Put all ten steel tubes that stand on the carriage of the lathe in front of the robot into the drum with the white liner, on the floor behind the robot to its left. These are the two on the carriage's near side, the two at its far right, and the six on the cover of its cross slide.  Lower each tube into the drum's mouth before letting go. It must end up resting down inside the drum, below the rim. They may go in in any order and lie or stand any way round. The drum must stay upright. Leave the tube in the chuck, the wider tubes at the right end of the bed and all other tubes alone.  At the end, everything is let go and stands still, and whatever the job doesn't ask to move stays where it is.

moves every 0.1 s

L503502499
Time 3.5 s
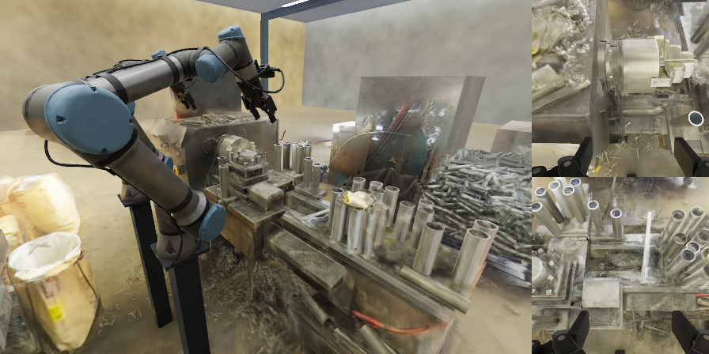C521 R503538487537587533565502424088 L397541617538588529562499422087

L510506496500503500500
L522513491499506501500
L534520485499510501500
L544527477499512501500
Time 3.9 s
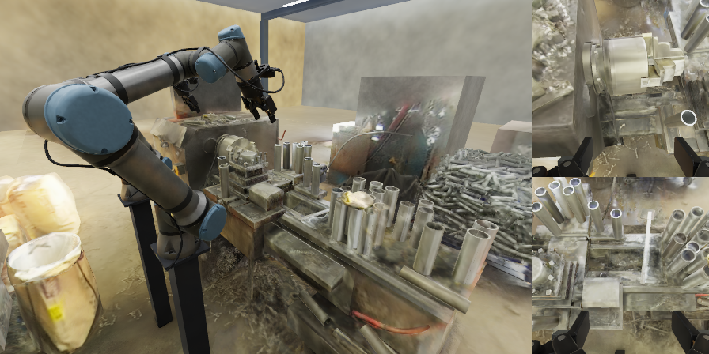C521 R503538487537587533565502424088 L405546613540588525555499417087

L551532468499514501500
L557536458499516502500
L560540448499518502500
L559542437499519502500
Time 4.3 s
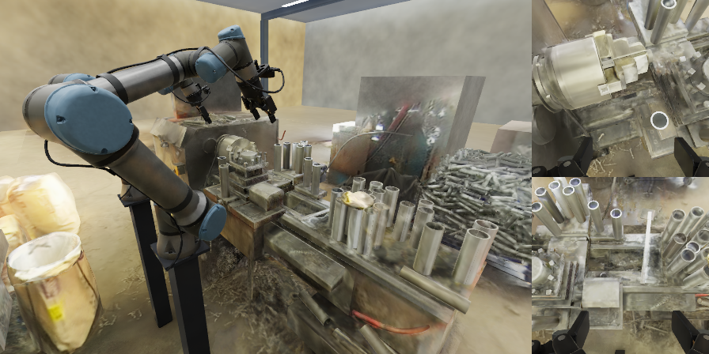C521 R503538487537587533565502424088 L426559597542589516537499407087

L555544428499519502500
L549544421500518502500
L540543417500518502500
L531540416500517501500
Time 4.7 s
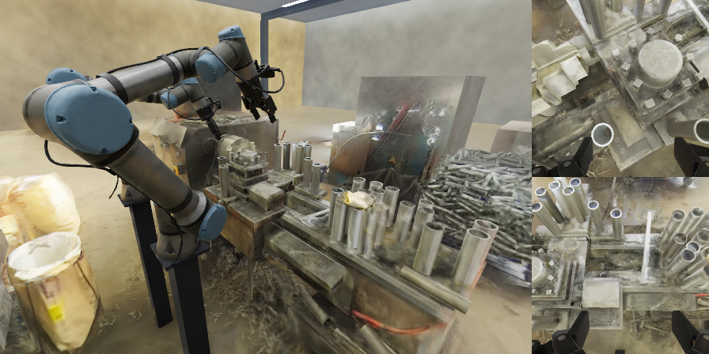C521 R503538487537587533565502424088 L443575568543590505514499401087

L522537419500516501500
L514533426501513501500
L507527438501511501500
L503520453501508501500
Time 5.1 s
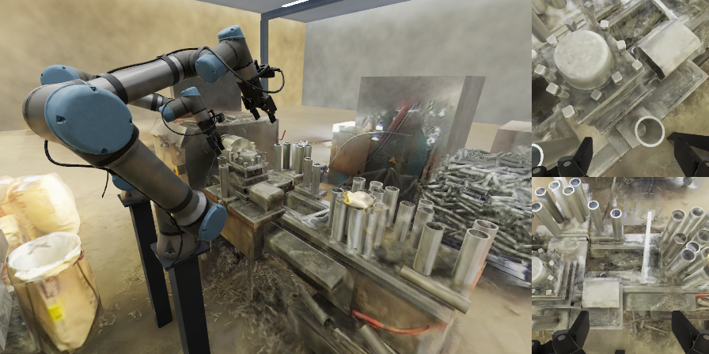C521 R503538487537587533565502424088 L448586543542591499497500400087

L501512471500505500500
L500506487
L500502497
hold
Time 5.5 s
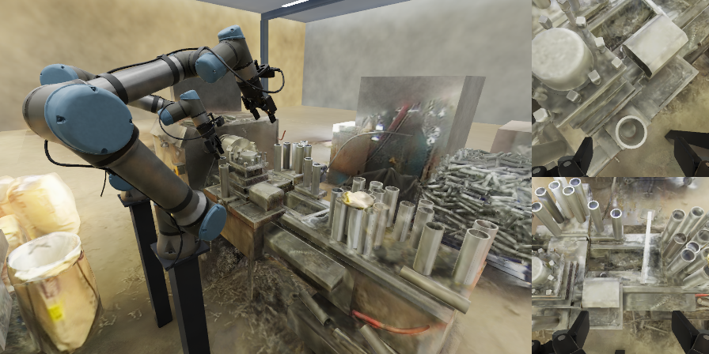C521 R503538487537587533565502424088 L448589537542591498494500400087

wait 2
L501506500
L502512500
L502516499
L503515499
